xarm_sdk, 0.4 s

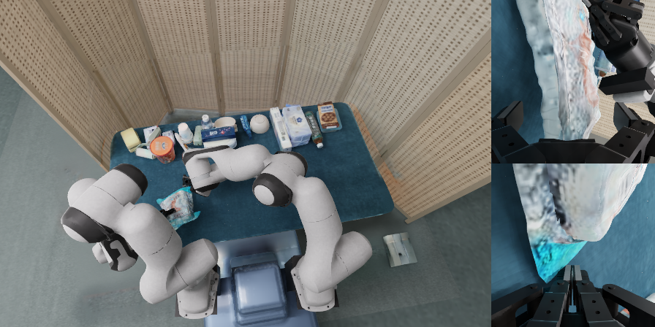R 435 320 20, 12 70 -71, 12 70 71, 2. L 254 350 73, 52 -80 -31, 35 -13 93, 85. Camera -96 45 1225, 47 -2 -88, -5 -100 0
right.set_servo_cartesian([434.7, 320.3, 19.5, 135.0, 0.2, 170.4])
right.set_gripper_position(15)
left.set_servo_cartesian([254.4, 349.9, 73.1, 108.2, 12.1, 37.1])
left.set_gripper_position(850)

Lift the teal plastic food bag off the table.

right.set_gripper_position(3)
left.set_servo_cartesian([255.7, 344.0, 71.4, 107.3, 13.3, 37.0])
